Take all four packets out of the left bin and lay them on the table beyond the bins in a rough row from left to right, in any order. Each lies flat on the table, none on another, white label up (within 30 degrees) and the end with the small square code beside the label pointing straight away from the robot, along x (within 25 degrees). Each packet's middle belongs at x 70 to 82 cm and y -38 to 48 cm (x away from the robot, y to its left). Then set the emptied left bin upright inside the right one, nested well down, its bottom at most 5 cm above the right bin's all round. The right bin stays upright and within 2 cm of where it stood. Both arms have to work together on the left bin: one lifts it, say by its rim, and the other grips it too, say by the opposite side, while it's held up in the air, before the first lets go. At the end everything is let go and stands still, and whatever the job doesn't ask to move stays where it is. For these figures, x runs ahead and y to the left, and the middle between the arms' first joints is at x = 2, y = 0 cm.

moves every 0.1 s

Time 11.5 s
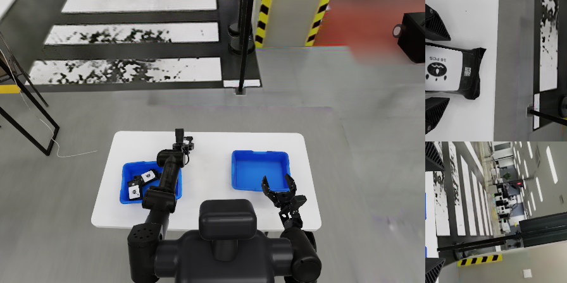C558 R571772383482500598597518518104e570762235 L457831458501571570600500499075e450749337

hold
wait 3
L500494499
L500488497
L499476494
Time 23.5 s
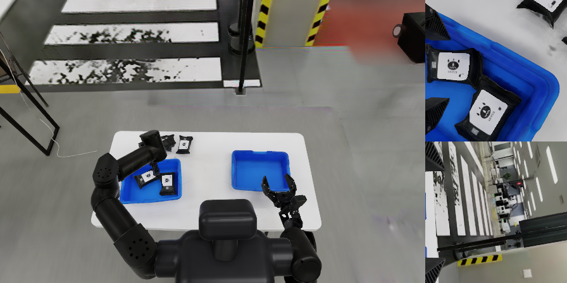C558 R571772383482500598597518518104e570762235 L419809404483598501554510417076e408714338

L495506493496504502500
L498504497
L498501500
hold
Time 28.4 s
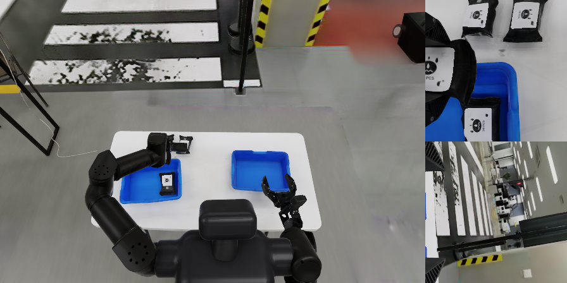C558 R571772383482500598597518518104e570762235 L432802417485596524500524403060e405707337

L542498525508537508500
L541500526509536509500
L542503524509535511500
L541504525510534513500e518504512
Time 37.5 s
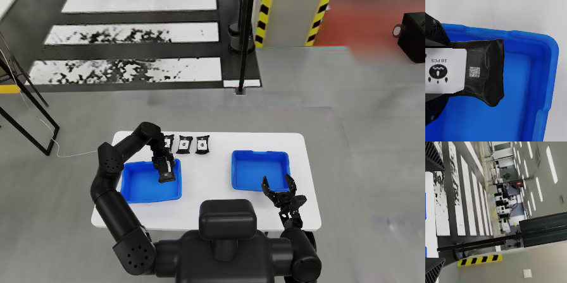C558 R571772383482500598597518518104e570762235 L438805404496600503403497474058e411702342

L492497515505473505500
L491496518507467506500
L492496520509464505500
L492497520511463504500
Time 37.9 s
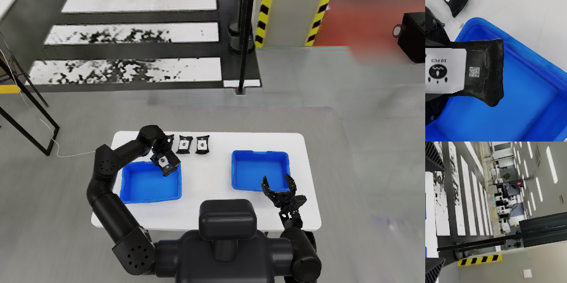C558 R571772383482500598597518518104e570762235 L433803414484598511428496430058e408703340

L492498519512463503500e498514498
L492498518513464502500e502518501
L492500519515464499500
L492501519516465498500
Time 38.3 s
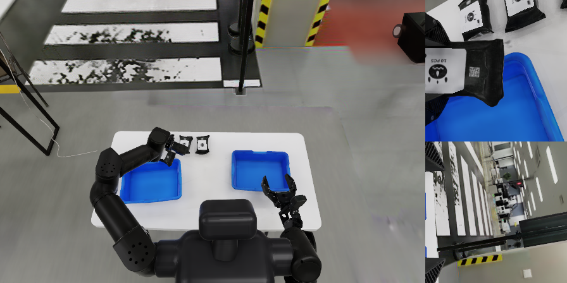C558 R571772383482500598597518518104e570762235 L427801423474594520476514404058e410709340

L491502519517465497500
L491502519518465496500
L490503518519466493500
L490504518520466491500
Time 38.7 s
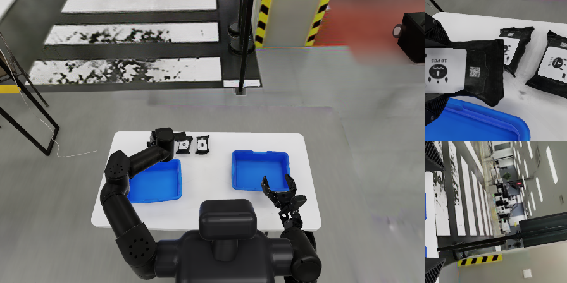C558 R571772383482500598597518518104e570762235 L422800432468589532526541413058e416718342

L487507516520466488500
L488509514521467485500
L486511512521468482500
L486514510521469479500
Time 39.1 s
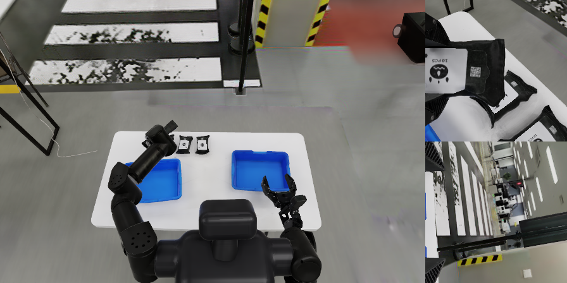C558 R571772383482500598597518518104e570762235 L417800440468584544565553445058e420730341

L483517507521471474500
L482521504520473471500
L480525502519476470500
L483530501517480470500
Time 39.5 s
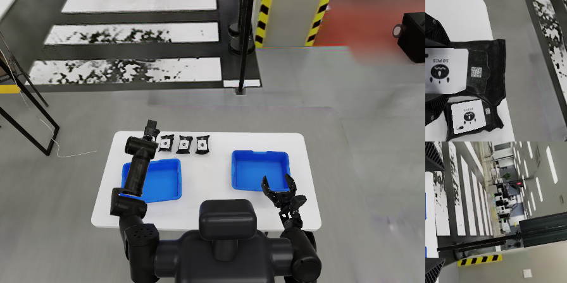C558 R571772383482500598597518518104e570762235 L409807445484578561596526493058e421748330

L482538499512485476500
L486543500509490481500e508518487
L493545502505494487500e511508499
L495545503501496493500
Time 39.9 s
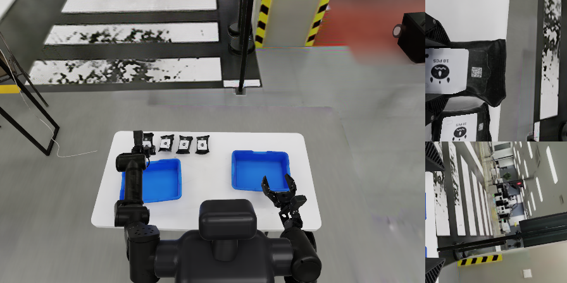C558 R571772383482500598597518518104e570762235 L404823446494573568600501508058e423754326

L499534505
L500525507
L501515506500501500519
L501509504500501500519
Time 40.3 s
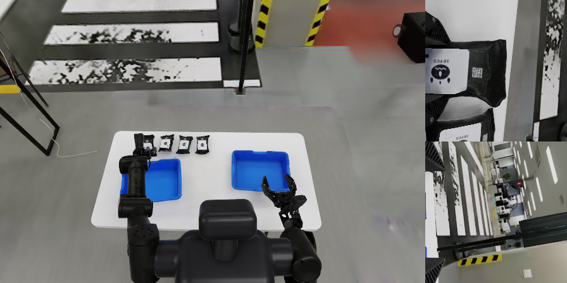C558 R571772383482500598597518518104e570762235 L404831449495572569600499508066e426749332

L501507500499500501514
L502503500499500501506
hold
hold
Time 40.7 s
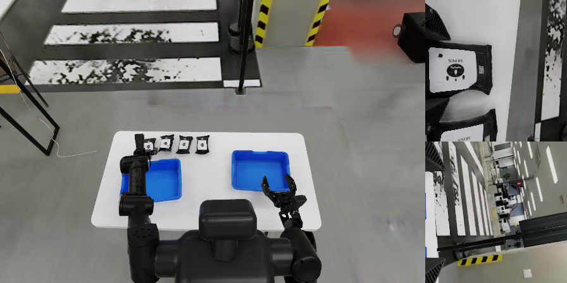C558 R571772383482500598597518518104e570762235 L404832449494573568600500508076e427748333

hold
L501495498
L501489497
L499478494
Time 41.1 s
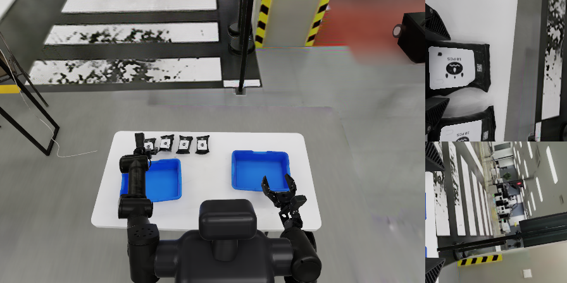C558 R571772383482500598597518518104e570762235 L404829448495573568600500508076e425751330

L498472490
L495465482501500499493
L492463475501500498493
L486467464500500497489
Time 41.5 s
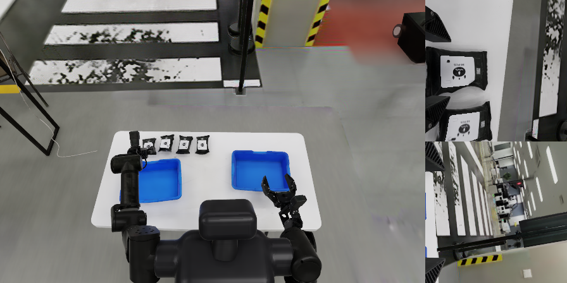C558 R571772383482500598597518518104e570762235 L403815440497573568600498508070e419756319

L484472458500500496492
L479481450500499496490
L478487446500499495493
L476493442499499494493
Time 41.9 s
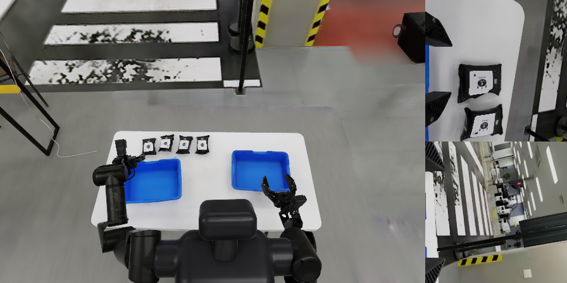C558 R571772383482500598597518518104e570762235 L395807421502574568599490508060e411760303

L475493441499500495495
L475496441499500495500
L475498440499499495500
L476501442499499495500
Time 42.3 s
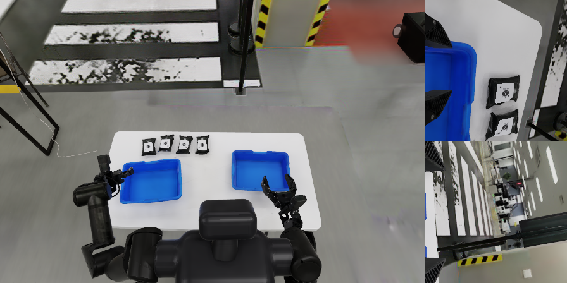C558 R571772383482500598597518518104e570762235 L386805398508574567598482508057e404761285

L477501444499499495500
L480502452498499496500
L483503460498499497500e489487465
L489502472e491488473
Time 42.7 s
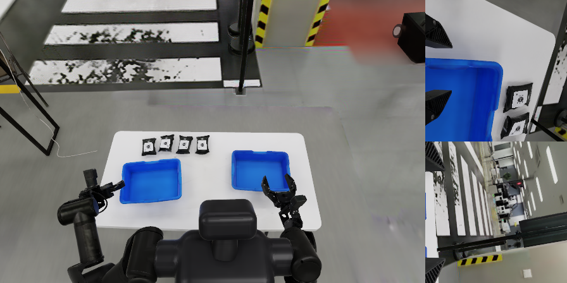C558 R571772383482500598597518518104e570762235 L379805382512574566597476509057e401758270

L490504479499500499500
L497502490
L497501496
hold
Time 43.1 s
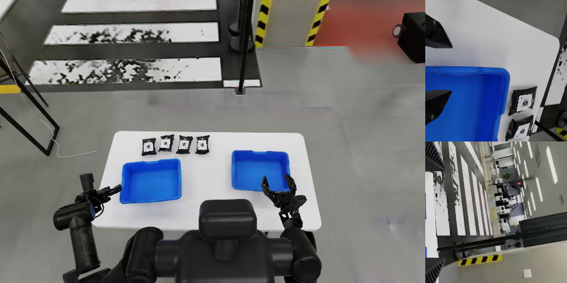C558 R571772383482500598597518518104e570762235 L377806378513574566596475509057e399756266

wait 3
L501504503500500500494
L502509507500500500494
L504518515500500500495
L505525521
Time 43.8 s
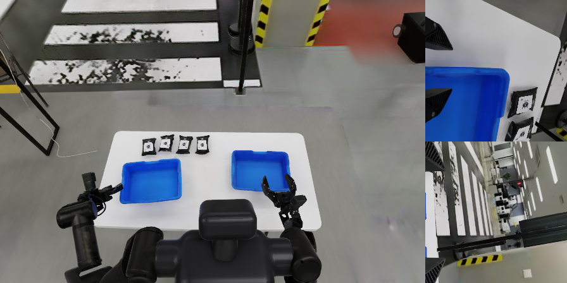C558 R571772383482500598597518518104e570762235 L377811382513574566596475509052e400757269

L507525521
L506523519
L503517516
L503514512
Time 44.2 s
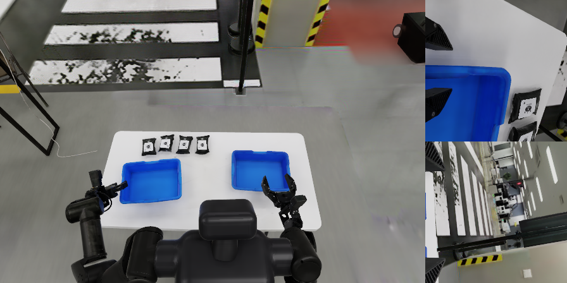C558 R571772383482500598597518518104e570762235 L379819389513574566596475509051e401759275

L502508509500499500460
L502506506499499500460
L501503503500500500460
L500501501500500500476
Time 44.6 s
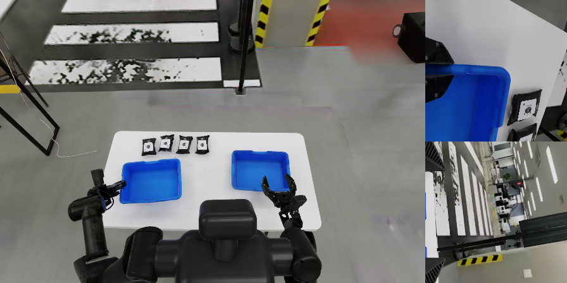C558 R571772383482500598597518518104e570762235 L380821391513574566596475509014e402759277

L500500500500500500487
L500501500500500500487
L501495500500500501487
L502489500
L505477501
